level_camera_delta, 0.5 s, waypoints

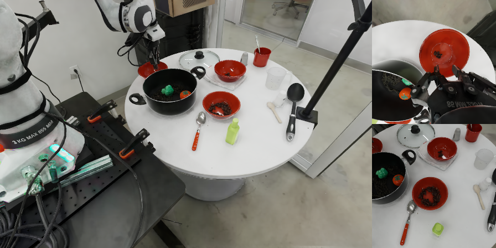R -177 532 885, 2 100 5, 11 -5 99, 47. Camera 614, -3 75 66, 100 4 0

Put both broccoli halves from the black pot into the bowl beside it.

R520430410518540501518
